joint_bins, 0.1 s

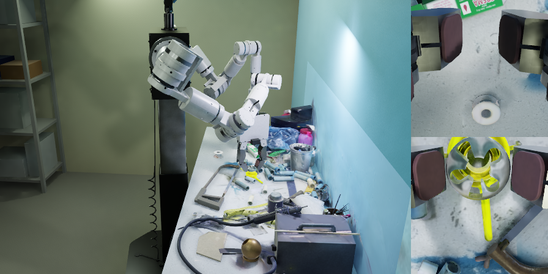R joints 146 -105 32 64 -139 105 136, 385 -49 42, 0 0 -100, -97 -23 0, 42. L joints -127 -96 140 -107 -33 132 -59, 439 206 156, 0 0 -100, -20 -98 0, 38. Torso joints 362. Base. Camera -9 -1866 884, 9 94 -34, 100 -9 0

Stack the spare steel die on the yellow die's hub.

128 128 128 128 128 128 128 146 128 128 128 128 128 128 128 95 128 128 128 128
